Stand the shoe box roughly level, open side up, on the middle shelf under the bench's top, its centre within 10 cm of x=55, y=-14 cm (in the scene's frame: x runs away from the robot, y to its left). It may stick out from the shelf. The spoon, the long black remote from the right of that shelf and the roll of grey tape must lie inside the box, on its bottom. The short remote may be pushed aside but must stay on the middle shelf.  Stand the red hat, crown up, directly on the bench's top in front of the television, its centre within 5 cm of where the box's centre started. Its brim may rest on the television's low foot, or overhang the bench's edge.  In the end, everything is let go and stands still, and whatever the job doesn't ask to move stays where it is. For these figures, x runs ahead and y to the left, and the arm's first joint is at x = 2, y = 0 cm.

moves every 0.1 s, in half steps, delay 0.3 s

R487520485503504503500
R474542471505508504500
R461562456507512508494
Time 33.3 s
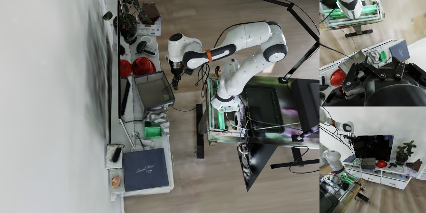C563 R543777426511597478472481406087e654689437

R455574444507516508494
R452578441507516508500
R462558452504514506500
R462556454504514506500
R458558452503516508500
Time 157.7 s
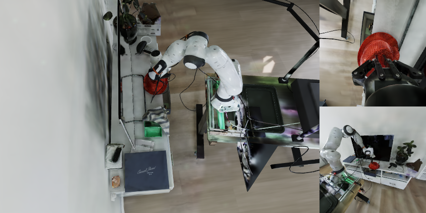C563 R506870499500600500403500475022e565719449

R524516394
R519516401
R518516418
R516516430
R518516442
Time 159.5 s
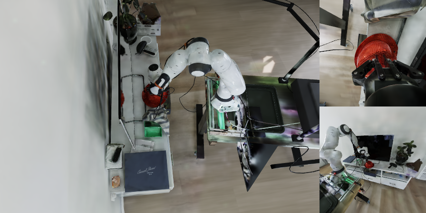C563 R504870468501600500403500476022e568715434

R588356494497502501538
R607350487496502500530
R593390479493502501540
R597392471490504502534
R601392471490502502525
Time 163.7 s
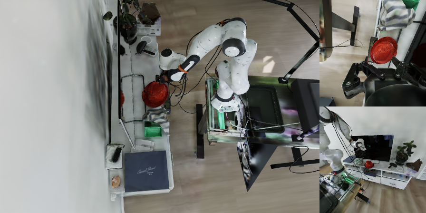C563 R524833468500600500403500477087e608689444

done
